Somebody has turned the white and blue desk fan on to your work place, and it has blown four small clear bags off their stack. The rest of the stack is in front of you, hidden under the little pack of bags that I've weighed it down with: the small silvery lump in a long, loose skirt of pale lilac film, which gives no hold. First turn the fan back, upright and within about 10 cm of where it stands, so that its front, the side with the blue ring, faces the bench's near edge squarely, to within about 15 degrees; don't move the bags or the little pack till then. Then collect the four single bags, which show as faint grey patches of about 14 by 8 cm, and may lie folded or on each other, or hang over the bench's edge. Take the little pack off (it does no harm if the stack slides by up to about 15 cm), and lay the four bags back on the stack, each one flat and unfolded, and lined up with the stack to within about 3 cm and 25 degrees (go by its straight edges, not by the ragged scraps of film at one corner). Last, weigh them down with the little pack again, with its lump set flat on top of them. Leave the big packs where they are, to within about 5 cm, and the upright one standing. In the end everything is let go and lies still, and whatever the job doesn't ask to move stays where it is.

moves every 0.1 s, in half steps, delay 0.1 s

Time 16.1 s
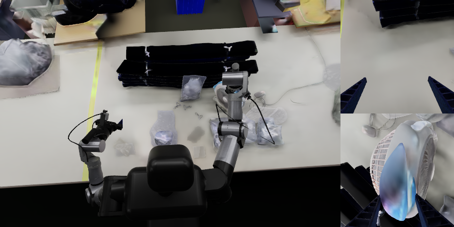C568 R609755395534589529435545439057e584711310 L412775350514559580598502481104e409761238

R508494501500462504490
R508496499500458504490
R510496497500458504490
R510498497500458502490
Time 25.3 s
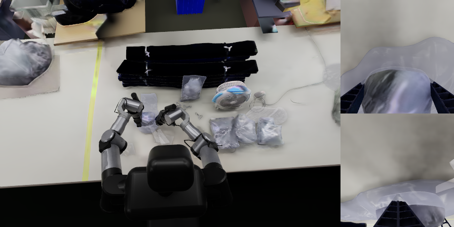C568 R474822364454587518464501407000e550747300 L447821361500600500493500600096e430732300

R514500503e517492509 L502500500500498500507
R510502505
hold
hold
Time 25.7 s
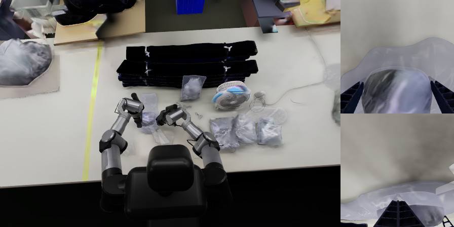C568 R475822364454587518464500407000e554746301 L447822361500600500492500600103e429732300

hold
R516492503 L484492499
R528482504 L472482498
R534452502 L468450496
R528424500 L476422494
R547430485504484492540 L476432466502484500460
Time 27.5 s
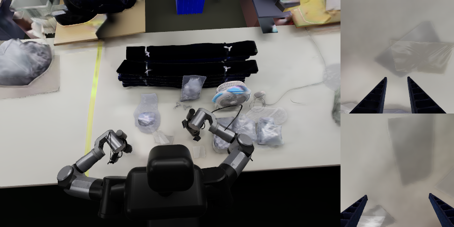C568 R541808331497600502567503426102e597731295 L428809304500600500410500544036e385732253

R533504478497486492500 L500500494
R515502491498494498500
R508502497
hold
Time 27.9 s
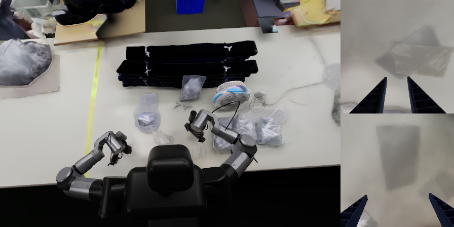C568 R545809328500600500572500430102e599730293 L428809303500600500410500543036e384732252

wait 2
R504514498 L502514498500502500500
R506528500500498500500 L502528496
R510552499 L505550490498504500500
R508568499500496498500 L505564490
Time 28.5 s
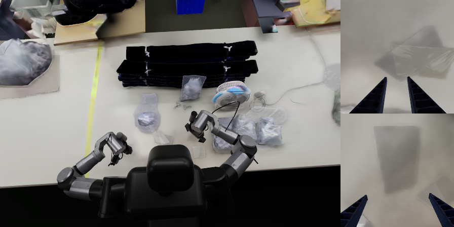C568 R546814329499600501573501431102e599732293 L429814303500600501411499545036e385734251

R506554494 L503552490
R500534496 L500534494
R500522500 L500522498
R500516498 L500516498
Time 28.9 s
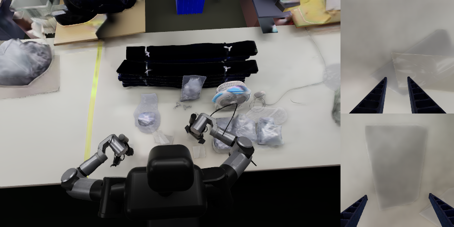C568 R547822328500600501573500432102e597735292 L429821302500600500411500545036e387737250

R500508498 L500510498
R500504498 L500504498
hold
hold
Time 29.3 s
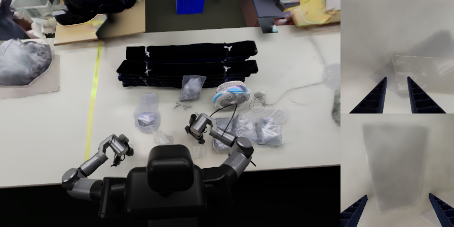C568 R547824328501600501573500432102e597736291 L429823302500600500411500545036e387738250

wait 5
L500502500
R500502500
hold
hold
hold
hold
R500500500500502500466 L500502500
R500500500500502500466 L500504500
R500500500498500500478
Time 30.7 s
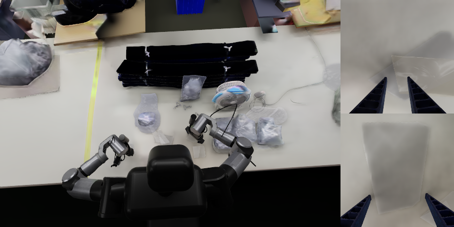C568 R547824328500600501573500432074e597736291 L429823302500600500411500545036e387738250

R500500500500500500495
R500500500500500500495
R502500498500500500495
R502500498500500500505
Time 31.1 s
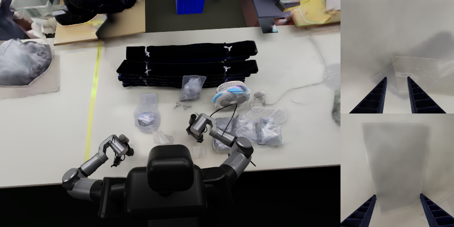C568 R547824328500600501573500432074e597736292 L429823302500600500411500545036e387738250

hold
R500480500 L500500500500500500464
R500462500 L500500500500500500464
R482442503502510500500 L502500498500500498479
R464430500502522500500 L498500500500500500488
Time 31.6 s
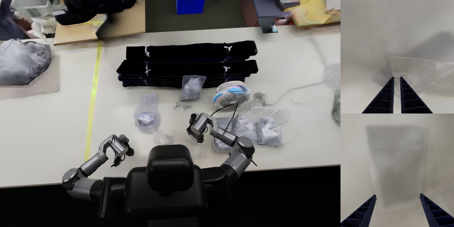C568 R546819327501600499572499430074e597735292 L430823302500600500411500546011e387739250

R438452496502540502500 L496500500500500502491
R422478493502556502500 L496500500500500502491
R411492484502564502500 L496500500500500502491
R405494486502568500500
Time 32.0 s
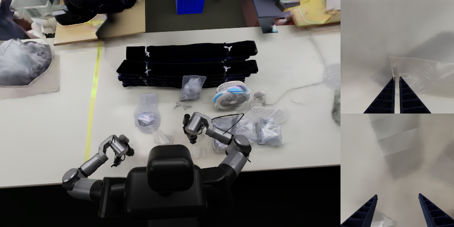C568 R532812325501600500536500407069e592736295 L430823302500600500411500546009e388739250

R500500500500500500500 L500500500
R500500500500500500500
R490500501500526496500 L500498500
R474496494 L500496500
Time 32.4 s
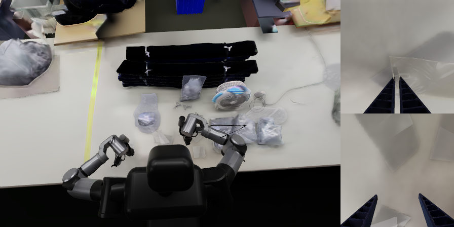C568 R526812323501600499523499403069e589739296 L430823302500600500411500546009e388739250

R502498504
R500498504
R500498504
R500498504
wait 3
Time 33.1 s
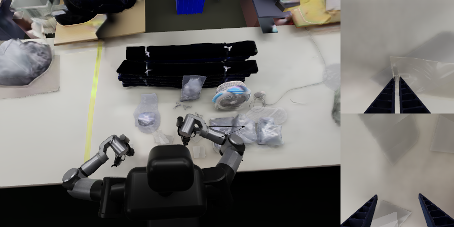C568 R526812324501600499523499403069e587739296 L430823302500600500411500546009e388739250

hold
R512502503500494500534
R524504506500486500534
R549512511500468502522
R571518515500454502505
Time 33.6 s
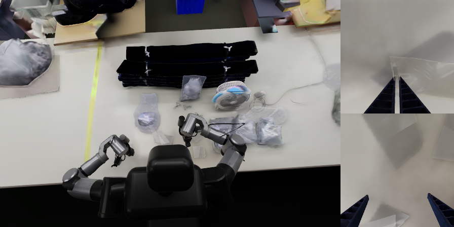C568 R531812325500600500538500407102e591737295 L430823302500600500411500546009e388739250

R581520515500454500500
R573520513500454500500
R554530507500468500500
R536540504500482500500
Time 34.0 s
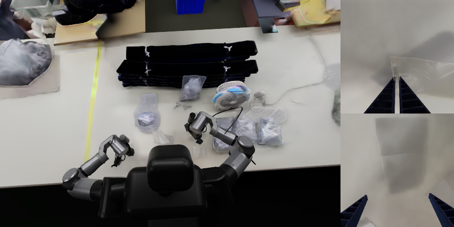C568 R546817329500600501565501424102e598734292 L430823302500600500411500546008e388739250

R518538499500492500500
R508530497
R500522494
R498518496
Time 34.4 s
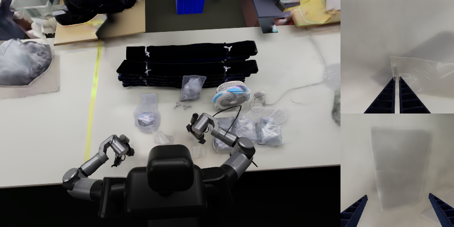C568 R548823329500600502568501426102e598735291 L430823302500600500411500546008e388739250

R498510496
R498504496
R498502496
R498502496
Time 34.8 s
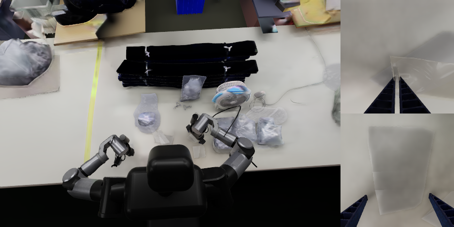C568 R548824329500600501568501427102e598735291 L430823302500600500411500546008e388739250

R498502496
R498502496
hold
hold
hold
R500502500
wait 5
R500502500498500498500
hold
hold
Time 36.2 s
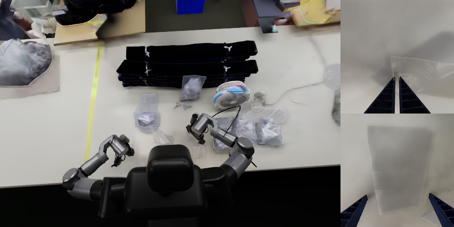C568 R548824329500600501568500426102e598736291 L430823302500600500411500546008e388739250

hold
hold
hold
R500500500498500500466
R500498500498500500466
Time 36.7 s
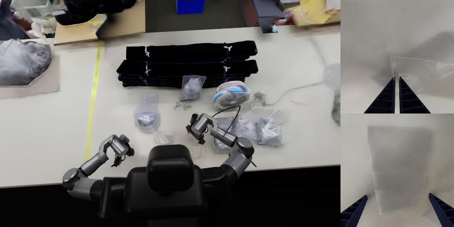C568 R548824329500600500568500426091e597736291 L430823302500600500411500546008e388739250

R502498498500500500478
R502500498500500500495
R504500500500500500495
R502500502500500500495
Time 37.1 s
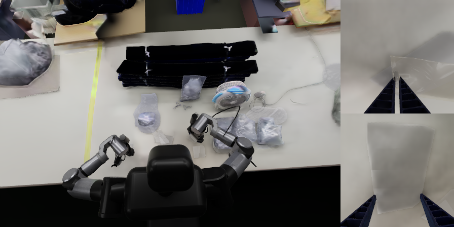C568 R548824329500600500568500427074e597735291 L430823302500600500411500546008e388739250

R502500502500500500505
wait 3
R498486502
R494472502
R484460501
R478458501
R466466500502516500500
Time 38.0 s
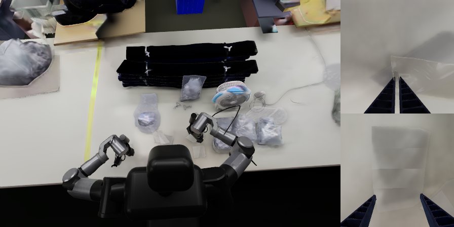C568 R545818328500600499568499426074e597735292 L430823302500600500411500546008e388739250

R456474499502532500500
R430484492502542502500
R416490491502552502500
R411492488500554502500
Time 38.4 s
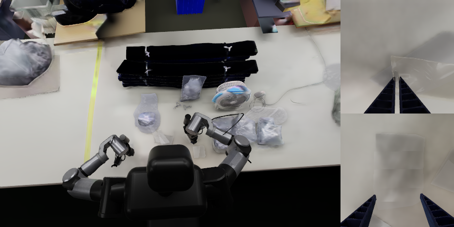C568 R533815326500600500539500408074e591738295 L430823302500600500411500546008e388739250

R413492488500556500500
R413494488502556500500
R413494488502556502500
R420496491500556502500
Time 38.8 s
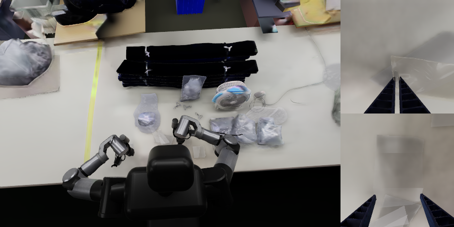C568 R514814323500600501496501400074e578744297 L430823302500600500411500546008e388739250

R426498495500556502500
R422502505500534500500e432496522
R413506509500510500500e426484531
R419512521
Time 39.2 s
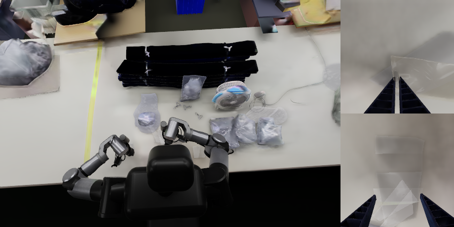C568 R497815323500600500470500405074e563747299 L430823302500600500411500546008e388739250

R426518523
R442522522
R451524519
R465520516e461480512
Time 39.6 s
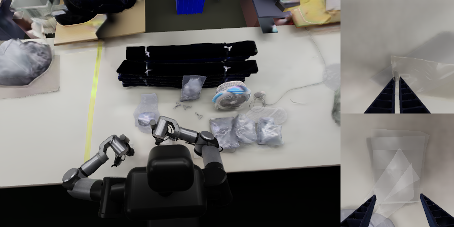C568 R484820327500600500470500405074e550745302 L430823302500600500411500546008e388739250

R475516512e473480512
R491508509502500498530
R496500502500500500530
R498496502500500500519
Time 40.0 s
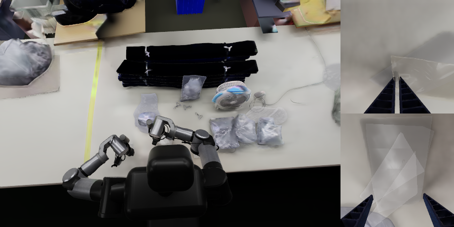C568 R481822328500600501470501405099e545743303 L430823302500600500411500546008e388739250

R498496502
hold
hold
hold
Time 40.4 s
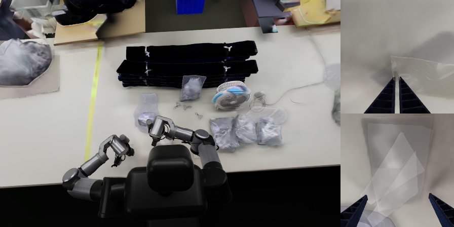C568 R481822328500600501470501405102e545742303 L430823302500600500411500546008e388739250

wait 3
R500484500
R500466500
R518442497500498502500
R539428490500496502500
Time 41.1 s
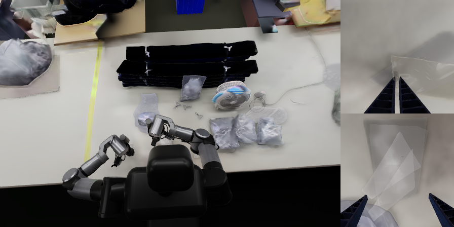C568 R482815327500600500470500404102e550741304 L430823302500600500411500546008e388739250

R575456481502490500500e589482516
R604488469502484500500e616490501
R625504460500482498500
R621502456500482500500
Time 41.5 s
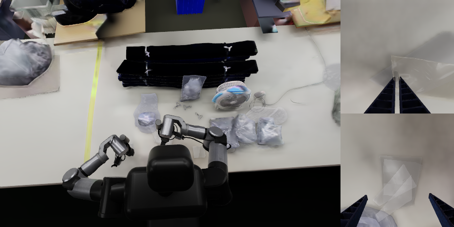C568 R502809322500600501479501402102e569737304 L430823302500600500411500546008e388739250

R621500458500482502500
R621500458500482502500
R623500458500484500500
R621502456498484500500
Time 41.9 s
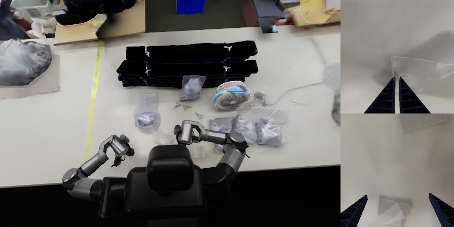C568 R528809314500600501493501400102e594732294 L430823302500600500411500546008e388739250

R621502458498482500500
R621500458500484500500
R604500465500488500500
R588500468498490498500e552446437
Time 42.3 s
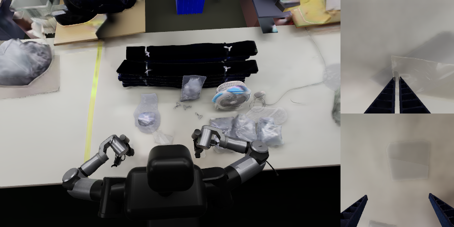C568 R550809308499600501504501400102e612722282 L430823302500600500411500546008e388739250

R560500478500492498500e531466456
R535502486
R516502493
R506500496
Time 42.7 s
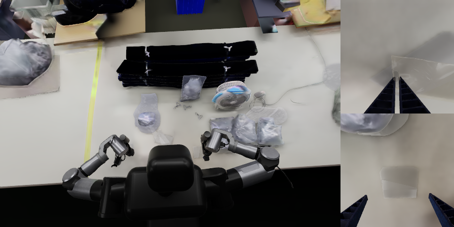C568 R561809304500600501508501400102e618715274 L430823302500600500411500546008e388739250

hold
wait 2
R504514498498498500500
R506530498
R506554498
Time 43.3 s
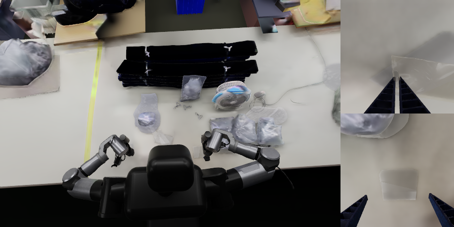C568 R562812304500600501509501400102e618716274 L430823302500600500411500546008e388739250

R506568496500498500500
R504554494
R502536494
R500522498
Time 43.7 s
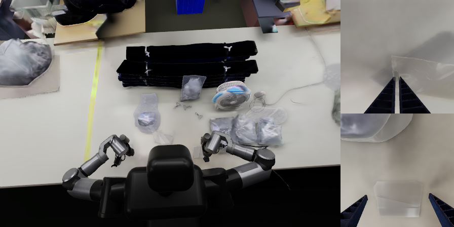C568 R563822304500600501510501401102e617722273 L430823302500600500411500546008e388739250

R500516498
R500510500
R500504498
hold
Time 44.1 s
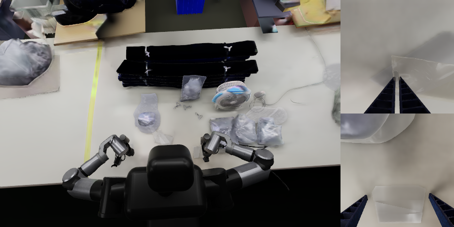C568 R563824304500600501510501401102e616723273 L430823302500600500411500546008e388739250

hold
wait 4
R500502498498500500475
R500502498498500500475
R500500500500500500485
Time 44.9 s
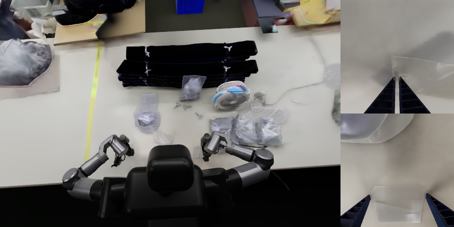C568 R563824304500600500510500401084e616723273 L430823302500600500411500546008e388739250

R500500498500500500494
R500500500500500500494
R500500500498500500494
R500500498498500500504
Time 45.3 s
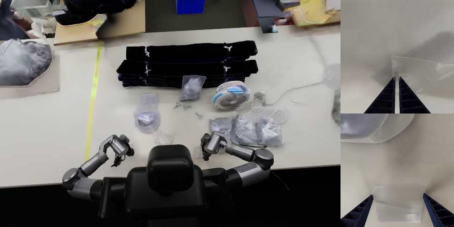C568 R563824304500600500510500401084e616723273 L430823302500600500411500546008e388739250

hold
hold
hold
R498488500
R496476500
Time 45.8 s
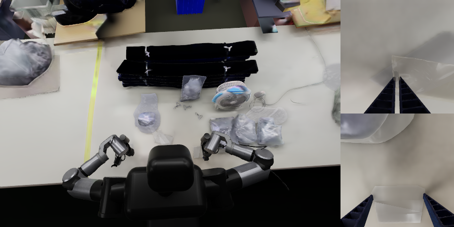C568 R562824303500600499510499401084e616722273 L430823302500600500411500546008e388739250

R494462504
R494456504
R484458503
R476460502
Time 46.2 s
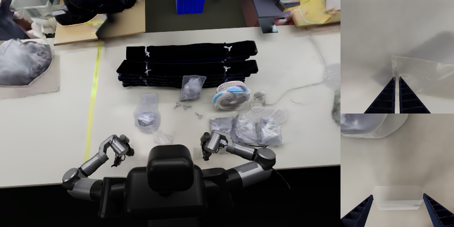C568 R561816303501600499510499401084e617720275 L430823302500600500411500546008e388739250

R462464500
R454468499
R460476499
R472484502
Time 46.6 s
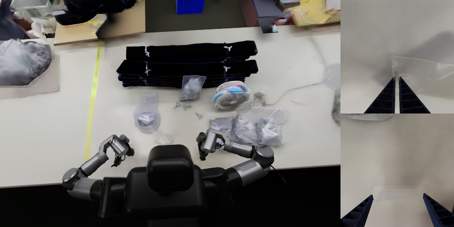C568 R553810302501600499510499401084e615721278 L430823302500600500411500546008e388739250

R486492503
R494496502
hold
R498496502
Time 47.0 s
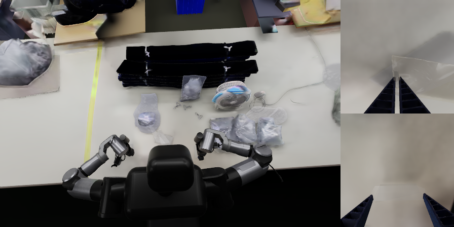C568 R552809302501600499510499401084e614722279 L430823302500600500411500546008e388739250

R500496502
hold
hold
hold
